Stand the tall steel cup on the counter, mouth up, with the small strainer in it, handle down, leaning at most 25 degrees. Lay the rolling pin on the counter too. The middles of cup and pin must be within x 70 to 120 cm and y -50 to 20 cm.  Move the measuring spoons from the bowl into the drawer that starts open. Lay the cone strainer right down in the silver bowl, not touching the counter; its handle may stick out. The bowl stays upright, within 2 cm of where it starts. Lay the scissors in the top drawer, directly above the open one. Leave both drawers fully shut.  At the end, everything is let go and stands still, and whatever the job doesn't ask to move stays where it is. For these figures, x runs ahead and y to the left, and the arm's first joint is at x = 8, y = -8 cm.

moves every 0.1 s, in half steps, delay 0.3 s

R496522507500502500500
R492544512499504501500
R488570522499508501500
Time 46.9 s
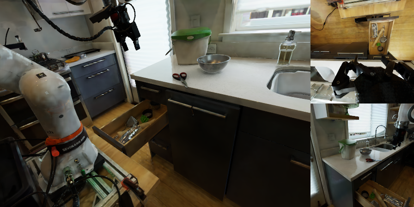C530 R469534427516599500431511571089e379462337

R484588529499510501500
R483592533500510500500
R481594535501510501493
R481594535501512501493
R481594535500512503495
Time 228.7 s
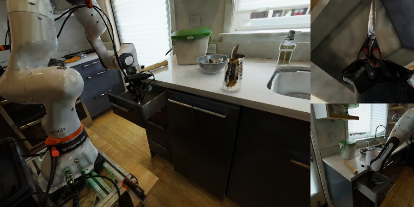C530 R453620484500600500401500483023e416473410

R499528499
R500532500
R503538503
R506540505
R507540507
R507536507
R507534510
R509534511
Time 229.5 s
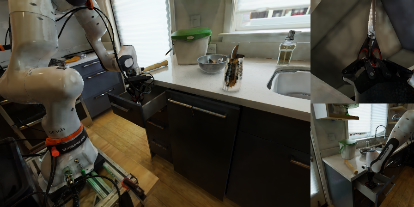C530 R452624483499600500401499483023e416474411

R509532511
R508526512
R509522514
R509518514
R509516514
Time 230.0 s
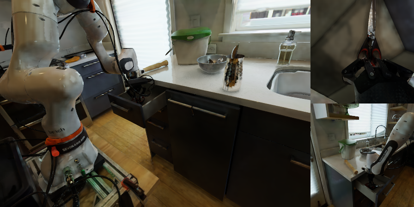C530 R452627482499600500401499483023e417476413

R509514514
R509516514
R509514514
R506512511
R503508508
R502502504
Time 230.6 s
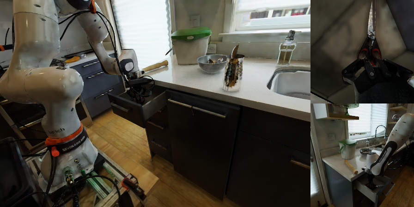C530 R453628483499600500401499483023e417477414

hold
hold
hold
hold
hold
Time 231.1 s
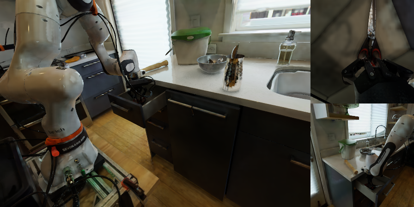C530 R453629484500600500401500483023e417478415

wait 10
R498500496499500501517
R498500496499500501517
R498500496499500501517
R499500499499500501510
hold
hold
hold
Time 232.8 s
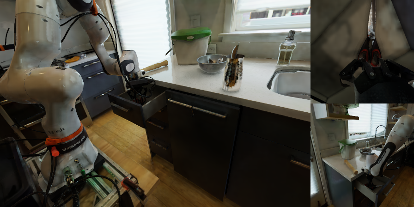C530 R454630484500600500401500483040e417478415

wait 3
R500496503
R500472503
R500446503
R499402499
R500366494
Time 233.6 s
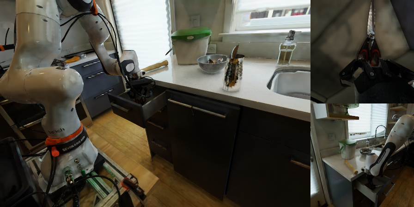C530 R453629484499600499401499483040e417477414

R498340485
R492328476
R470346442500502494494
R450368413500502494494
R438416390498504496487
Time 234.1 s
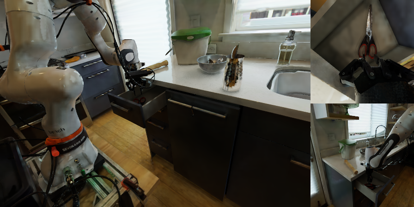C530 R454609486497600500402497482040e415469404

R434454384498504496493
R435480385498504496494
R452492411
R452496417501504496492
R452496420504504496492
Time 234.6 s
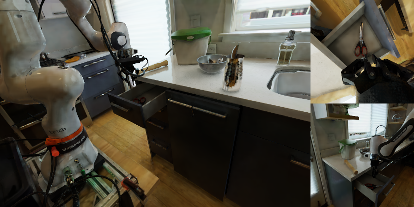C530 R445592472498600499402498482027e412459383

R447498413504504496494
R457496432505502494500
R452496431508502494492
R449496431508502494492
R443498423510502495495
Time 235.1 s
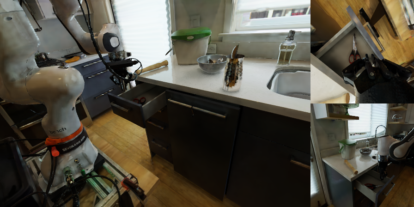C530 R437592458497600496402497482019e411456370

R454496438510504495500
R454500435510504495490
R455502431510504493489
R449508423510502493490
R461506439510502493500
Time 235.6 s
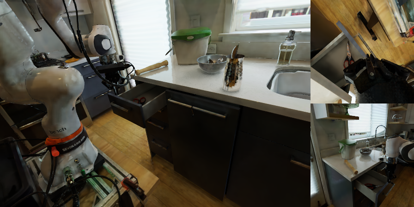C530 R429592446497600496402497482010e409455356

R471530451511504488500
R482554464512504484500
R483578465509504481500
R488596478508502480500
R495604490505502480500
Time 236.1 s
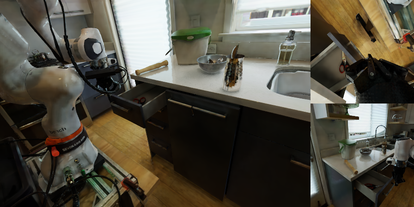C530 R422595435501600497402500482000e407456348

R497598500505502483500
R502584513504502490500
R504572523503502494500
R510548536
R513532548
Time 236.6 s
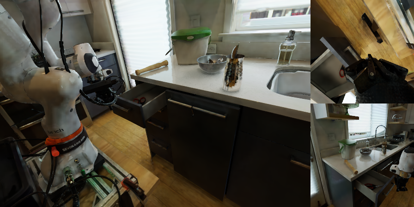C530 R423610431515599499403514482000e405455360

R515520552506504503500
R516514550506502503500
R522512553507502498500
R529512557507500493500
R542510569507500484500
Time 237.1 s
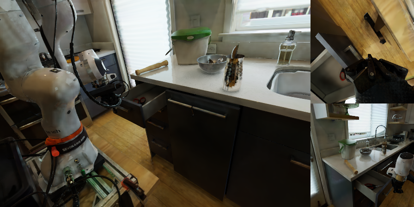C530 R427615436517599498403516482000e408456375

R557508583506502479500
R554506580505502480500
R560506586506502479500
R564504590506502476500
R555504579506502479500
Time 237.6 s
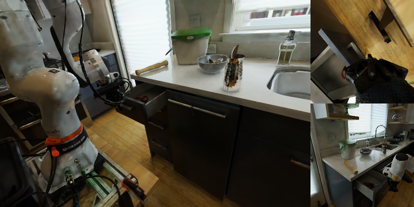C530 R434616444525597499405525482000e412458382

R558504581506502476500
R561504587506500473500
R552504576506500476500
R557504583506500476500
R561504587506498473500
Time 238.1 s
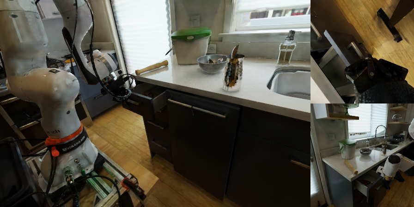C530 R444616455538593500409537483000e415461390

R552504579506498476500
R557504583506498476500
R560504588508498474500
R552504579508498477500
R555504584508498483500e520536549
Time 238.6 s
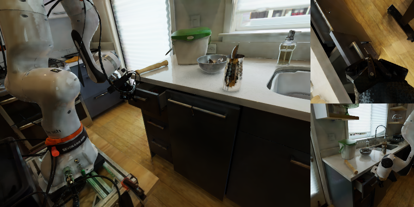C530 R454616465550587500415549483000e418466398

R560504588507498490500e526536546
R550504579505498494500
R547504576506496497500
R542504569503494497500
R535504562503494497500
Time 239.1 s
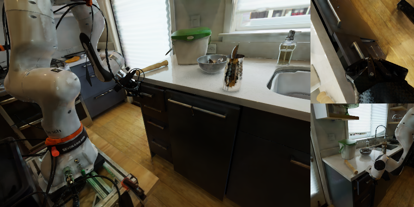C530 R464616476557582500419557485000e420470405

R530504558
R529504557
R529504554
R519504545
R517504543
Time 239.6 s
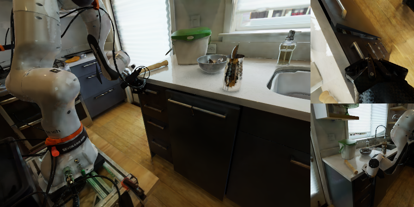C530 R472616484558581501420558485000e423474409

R516502542
R519498545
R520496543
R524492547504496498500
R527490550506496497500
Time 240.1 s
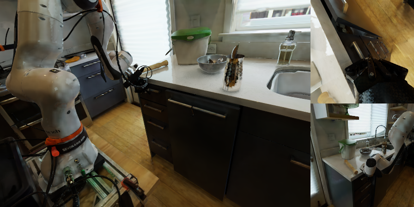C530 R474617487558582500419557484000e425476411

R530488556506496497500
R533486558504494496500
R535484560504494496500
R533482558505494494500
R533480558507494496500
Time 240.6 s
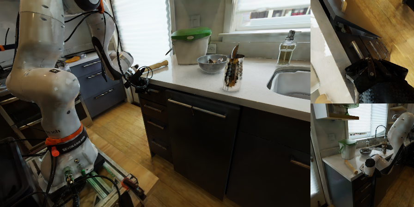C530 R474619487557582499418556485000e425477412

R533480558507492496500
R533480558507492496500
R533480558507492496500
R533480558507492496500
R533480558507492496500
R533480558507492496500
R520476543507492496500
R505472527507492496500
R486466506507492496500
R465458484507492496500
R454456471507494496500
R439434446508498488518
R428420425508504483518
